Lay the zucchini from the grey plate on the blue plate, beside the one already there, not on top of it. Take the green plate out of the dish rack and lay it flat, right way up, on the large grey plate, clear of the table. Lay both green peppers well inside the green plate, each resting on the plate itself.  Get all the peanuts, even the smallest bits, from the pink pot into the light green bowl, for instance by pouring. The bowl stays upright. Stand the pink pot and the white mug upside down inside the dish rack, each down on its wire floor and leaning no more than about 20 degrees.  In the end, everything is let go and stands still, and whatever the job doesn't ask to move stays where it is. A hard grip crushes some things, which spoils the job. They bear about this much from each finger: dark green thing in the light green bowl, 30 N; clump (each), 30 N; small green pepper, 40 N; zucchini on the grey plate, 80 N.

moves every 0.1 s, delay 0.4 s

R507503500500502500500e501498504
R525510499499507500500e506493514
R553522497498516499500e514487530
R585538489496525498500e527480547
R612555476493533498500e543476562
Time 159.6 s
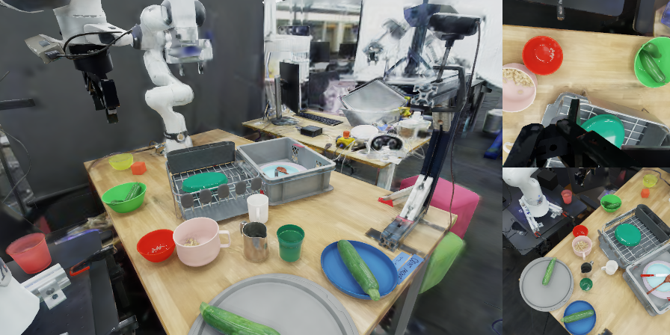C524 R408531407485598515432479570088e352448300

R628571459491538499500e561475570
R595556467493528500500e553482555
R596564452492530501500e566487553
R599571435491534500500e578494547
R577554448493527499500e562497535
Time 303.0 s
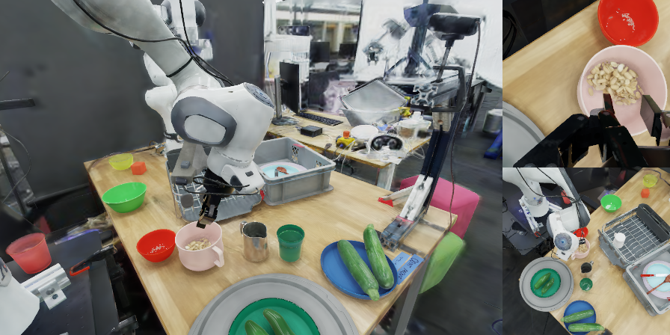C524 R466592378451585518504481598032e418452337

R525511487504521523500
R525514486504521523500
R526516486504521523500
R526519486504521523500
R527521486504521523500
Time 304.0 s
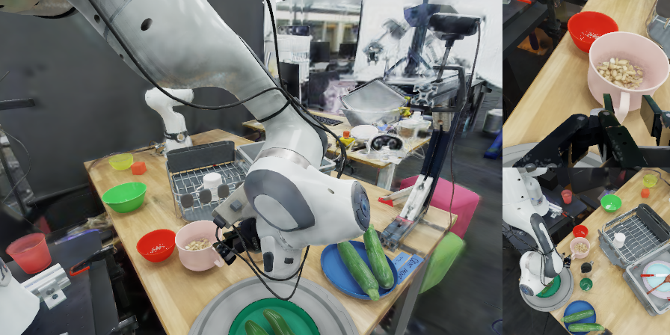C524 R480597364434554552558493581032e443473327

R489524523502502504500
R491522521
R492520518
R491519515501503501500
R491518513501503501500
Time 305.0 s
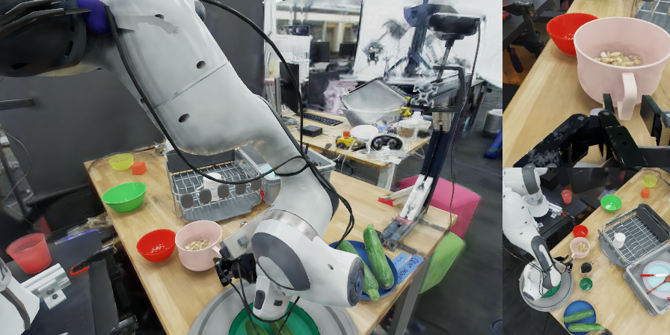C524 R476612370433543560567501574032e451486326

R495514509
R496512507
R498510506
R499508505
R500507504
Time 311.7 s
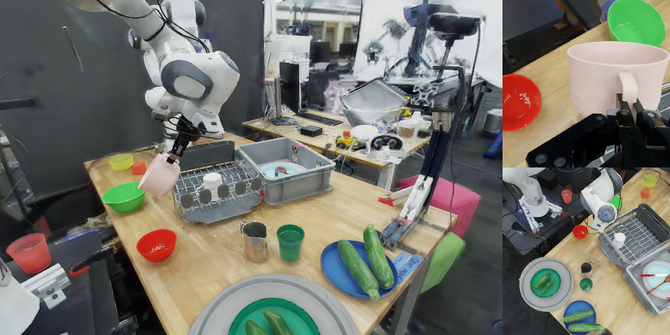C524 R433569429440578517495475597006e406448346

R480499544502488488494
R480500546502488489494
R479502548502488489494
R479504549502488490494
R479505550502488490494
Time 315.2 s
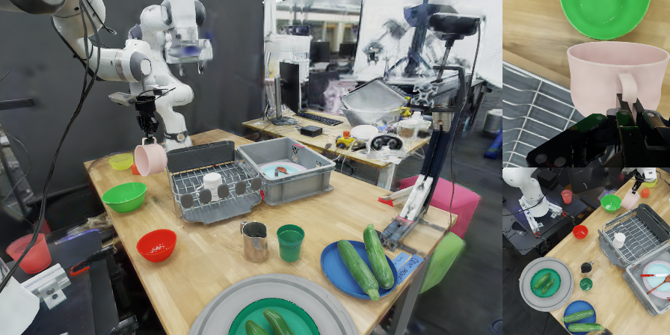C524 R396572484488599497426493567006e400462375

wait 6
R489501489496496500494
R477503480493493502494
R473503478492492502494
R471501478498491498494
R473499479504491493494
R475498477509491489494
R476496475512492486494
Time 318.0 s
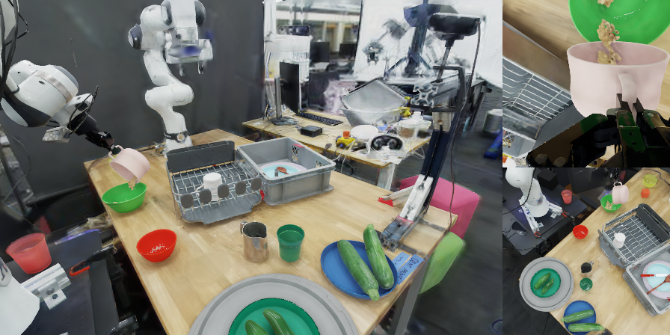C524 R371575462537584541415514550006e379446354

R495503481505499496494
R494504480505499496494
R493505479505499496494
R493505479504499496494
R494505479504498496494
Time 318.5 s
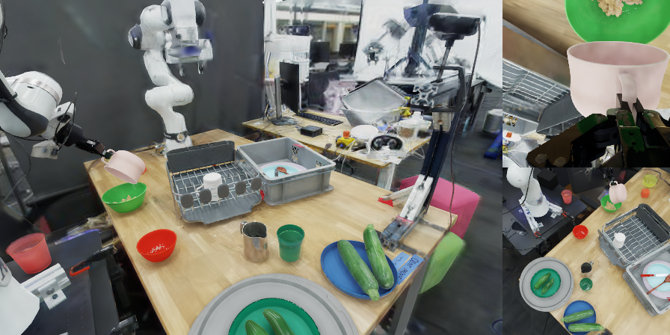C524 R368576458541576551415513550006e376445352

R495504481502498497494
R497504483
R498503485
R498503487
R498503487
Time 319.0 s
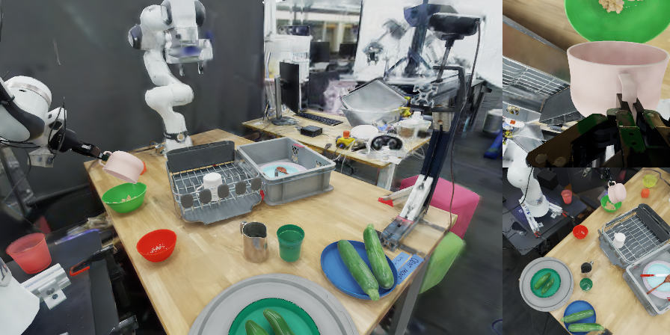C524 R367577455544570556415513551006e375445351

R498503487
R498502488
R500501491
R501500496
hold
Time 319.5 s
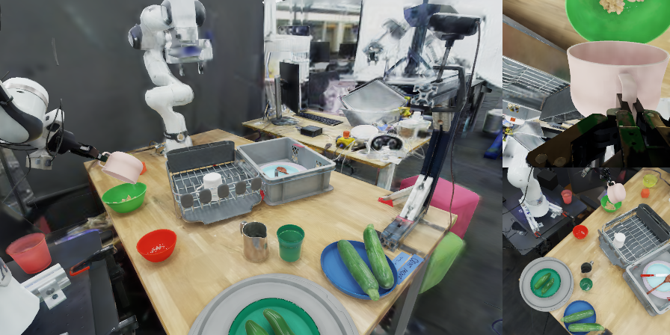C524 R366577454544570557415513550006e374444351

hold
hold
hold
hold
R499501501
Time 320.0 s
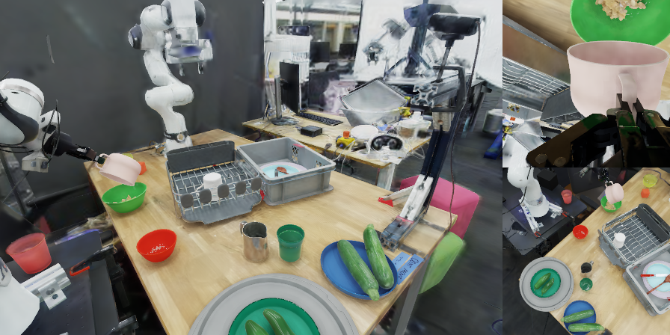C524 R366577451544569557414514550006e374444349

R498501501
R498501501
R498501501
R499501501
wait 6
R513484508
R527466515500501501494
R538460519502503499494
R543459520503505497494
R541465517504505497494
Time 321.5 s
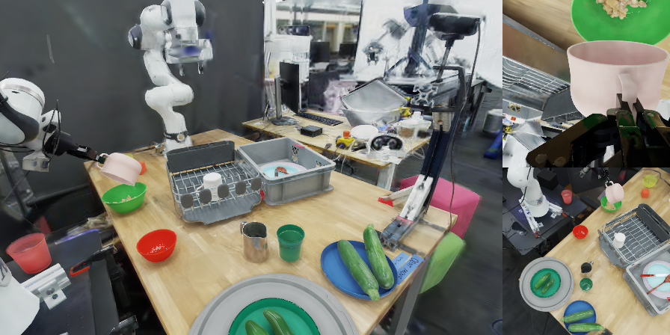C524 R367577452544570557414514550006e374444348

R528477510502504498494
R529486511503506497494
R533491514505508496494
R540493518506510494494
R533497517506509495494
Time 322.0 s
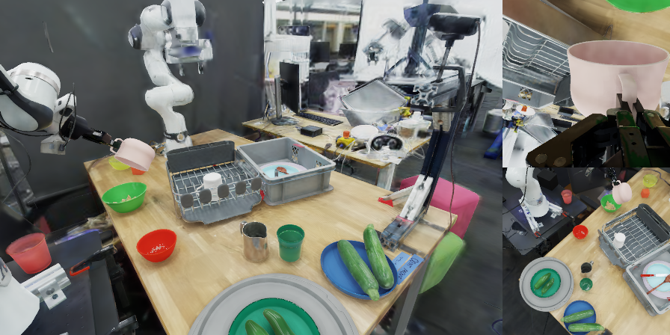C524 R380566459548567557417513555006e375443344

R534500519507509495494
R536502522508511495494
R541502525509512494494
R533502521507510495494
R534503522508510495494
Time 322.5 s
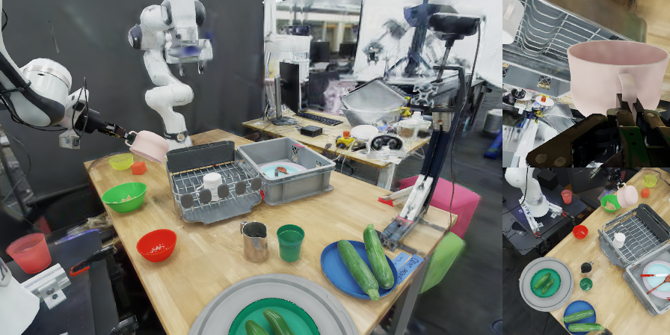C524 R393562465557561555424513564006e377443347

R536502524509510494494
R541501526510512494494
R533501522508509495494
R534502523508510495494
R536501523508510494494
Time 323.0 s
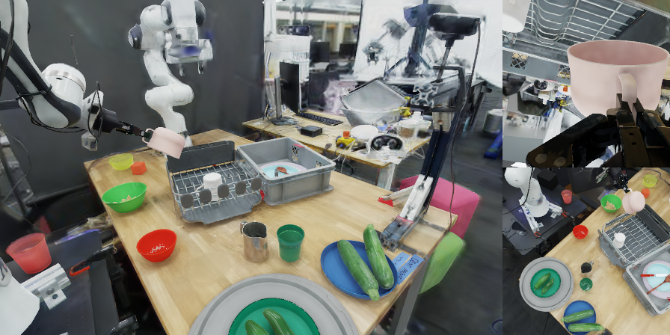C524 R405562471566554552433511573006e381446354

R541501525509512493494
R532502521507509494494
R533506523508509494494
R535509523508510494494
R539511525509512493494
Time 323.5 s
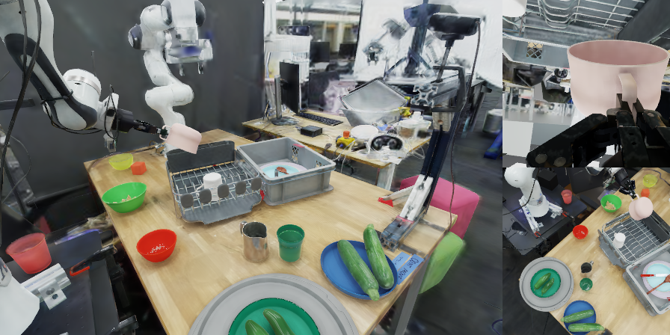C524 R420561478577544546445507583006e386451364

R530510521507509494494
R521522518506506495494
R513533514505504496494
R510541511504503495494
R507533509503502496494
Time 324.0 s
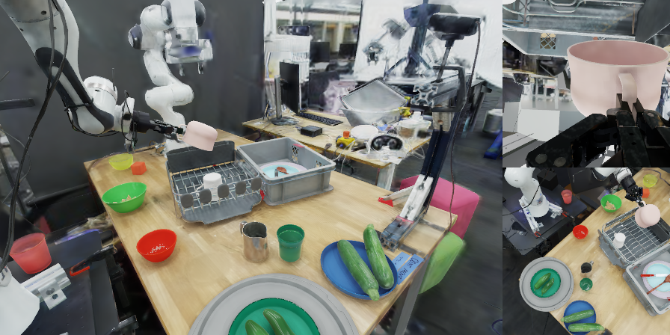C524 R434564485585537539457503590006e391458373

R503535508503502496494
R500536508503501496494
R498540507502500495494
R498532507502500495494
R498532506502500496494
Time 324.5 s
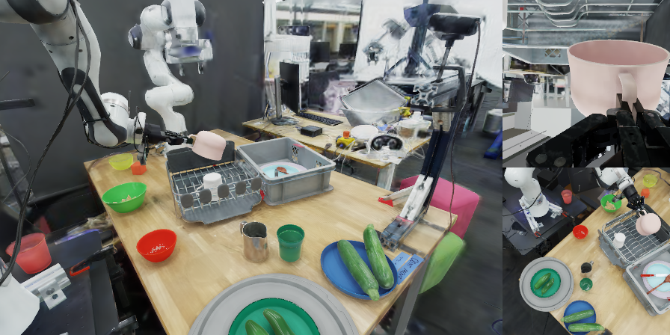C524 R438577487586535536461501592006e395467382

R499531507502500496494
R497528505500499500494
R494527504498499504494
R491522503496499510494
R489522501494499517494
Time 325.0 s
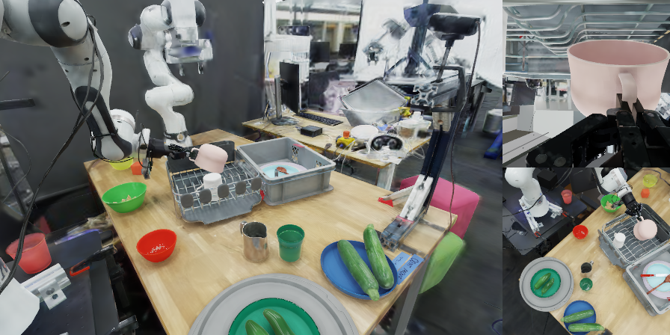C524 R438591487586536536462500592006e396475389

R489523498491500521494
R490521496489500523494
R492513495491500517494
R492511495491499515494
R491511494492499514494
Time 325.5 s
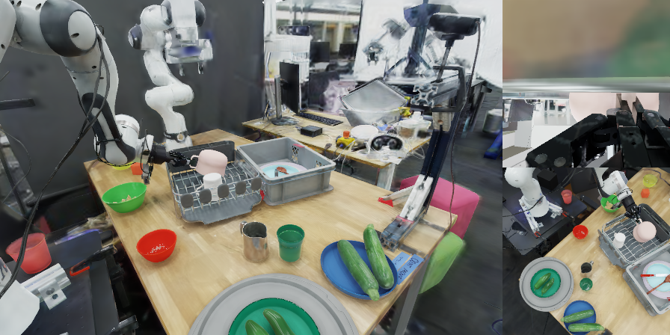C524 R436599488582545535461499592007e398478390

R489513494491499514494
R491510494493499511494
R491510494493499511494
R490512493493499513494
R490513493492499514494
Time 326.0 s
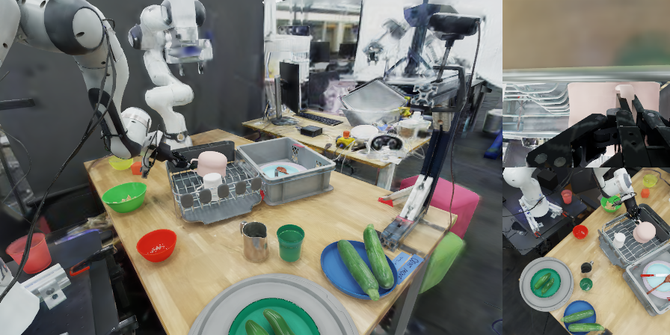C524 R435604488569566530462498592007e405477387

R491511493493499510494
R492510494495499506494
R492509494496499503494
R492509495496499502494
R492509495497499502494
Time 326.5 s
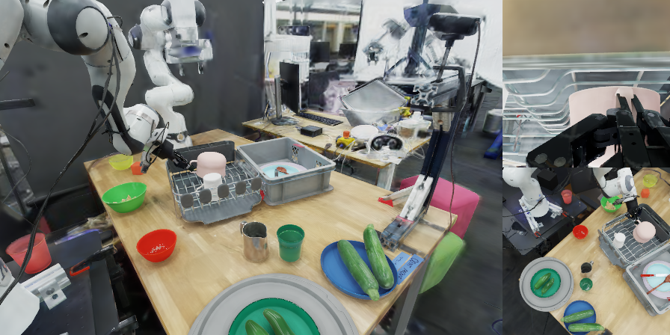C524 R434606487559576526462498592007e408477385

R493509495497500502494
R494508495497500502494
R495506496
R497504497
R499502499
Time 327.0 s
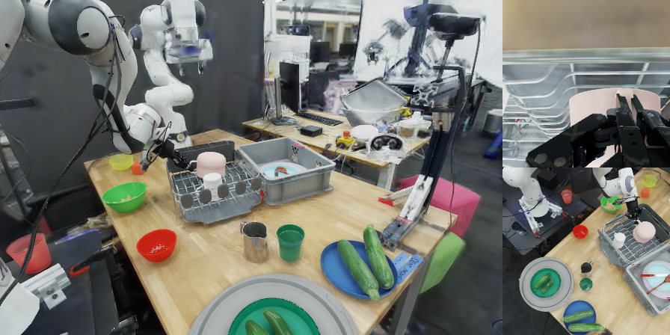C524 R433606487558578525461499592007e409477385

hold
hold
hold
hold
hold
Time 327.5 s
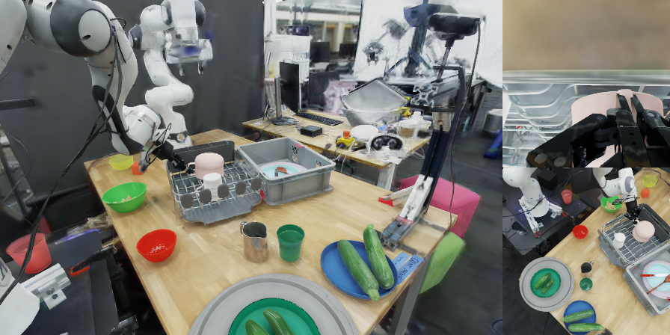C524 R431608486556579523461501592007e410478385

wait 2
R502499500
R502499500
R502499500
R502498500
R502498500
R501498500
R501498500
hold
R501498500501500500516
R501499500501500500516
R500499500501500500515
R499499500501500500505
R498498501
R498498501
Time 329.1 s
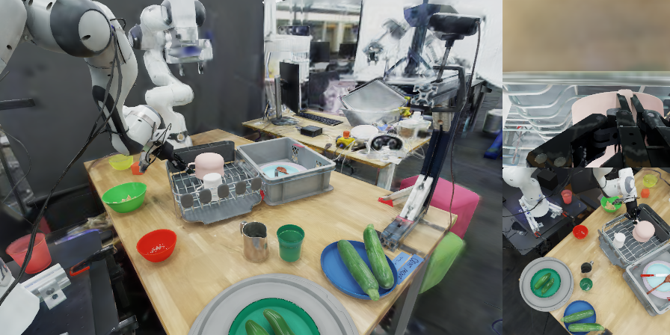C524 R432608486556579523461501592017e409478385

R498498501
R498499501
R498500500
hold
hold
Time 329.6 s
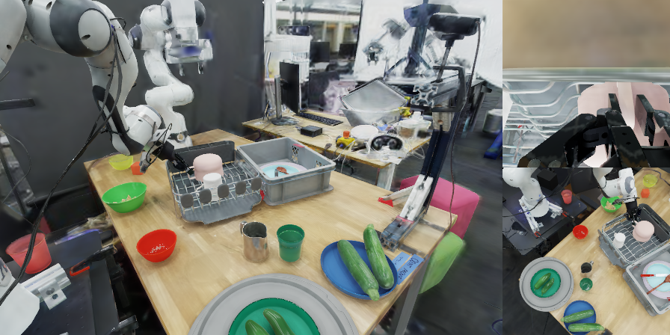C524 R432608486557579523462501592022e409478385

R489481495
R479462491
R481441490
R487427488
R497421486
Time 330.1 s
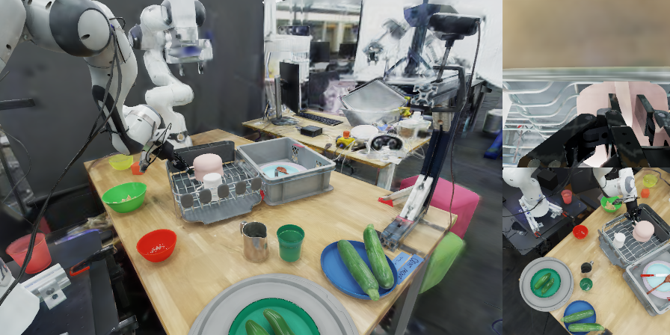C524 R432608486557579523462500592022e409477385

R504421485496500499500
R506446484495500498500
R505471484495500498500
R503493484494500499500
R502504486494500500500
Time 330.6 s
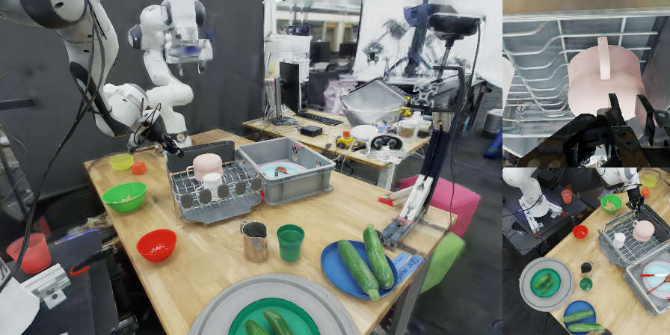C524 R425583488556579527461495592022e403465377

R503506489494500501500
R503503491495500500500
R503501495496500500500
R501500497
hold
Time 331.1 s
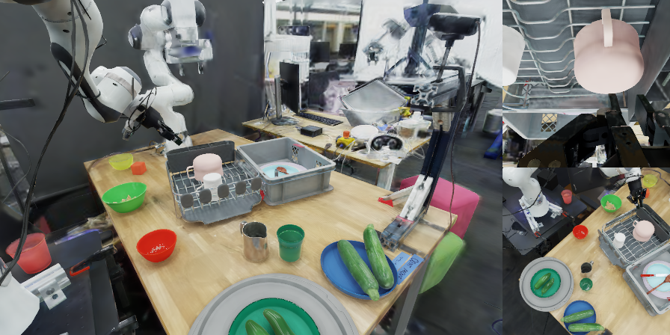C524 R426575485557578526461497592022e401459371

hold
hold
hold
hold
hold
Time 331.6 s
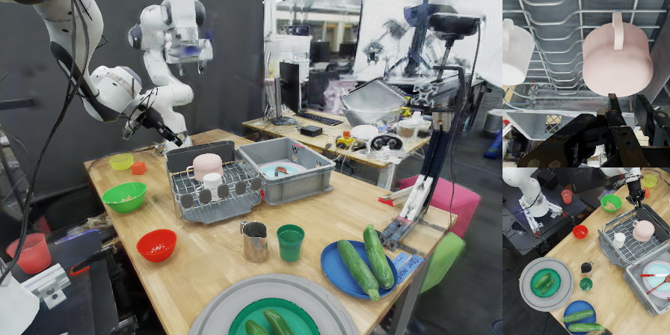C524 R426576484557579523461501592022e401459371

hold
hold
hold
hold
hold
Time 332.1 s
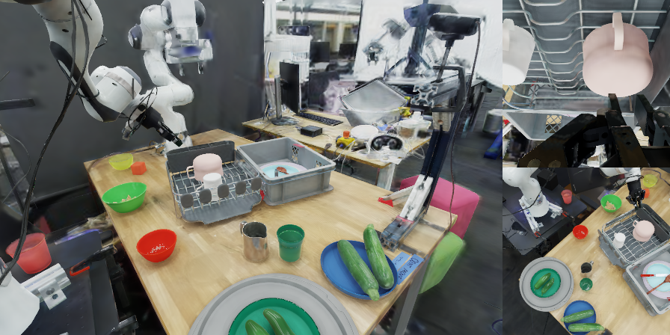C524 R426576484557579523461501592022e401459371

hold
hold
hold
hold
hold
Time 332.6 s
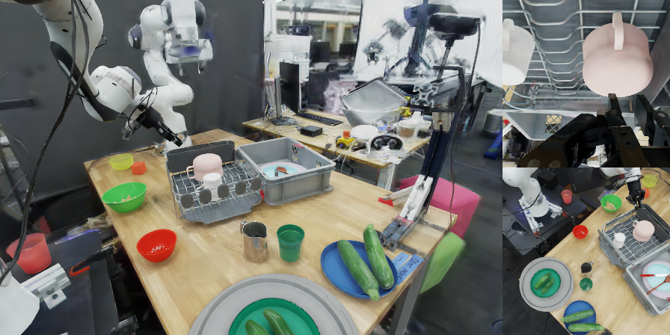C524 R426576484557579523461501592022e401459371

done
